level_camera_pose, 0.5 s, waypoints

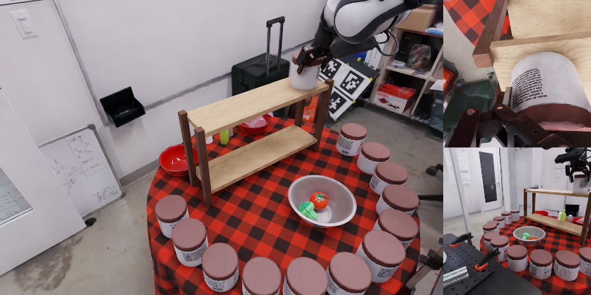R 269 360 820, -15 92 35, -92 0 -39, 84. Camera 720, -3 63 78, 100 5 0
R567590455485592535408500461084

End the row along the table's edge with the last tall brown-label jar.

R570584450484592535409500459044
